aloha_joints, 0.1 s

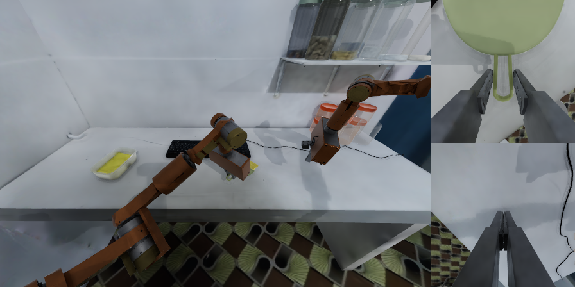R joints 71 47 -38 -81 107 69 -18, 811 -378 115, 19 1 -98, 89 -42 17, 0. L joints -22 110 -59 -58 -22 107 -18, 780 -64 60, 22 -19 -96, -68 -73 -2, 21. Base. Camera 366 2 506, 82 -1 -58, -1 -100 0
[-0.387, 1.916, -1.021, -1.005, -0.391, 1.873, -0.314, 0.25, 1.239, 0.814, -0.665, -1.408, 1.870, 1.209, -0.308, 0.00, 0.000, 0.000, 0.000]

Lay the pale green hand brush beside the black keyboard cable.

[-0.421, 1.964, -0.949, -0.862, -0.459, 1.741, -0.332, 0.12, 1.239, 0.814, -0.665, -1.408, 1.870, 1.209, -0.308, 0.00, 0.000, 0.000, 0.000]
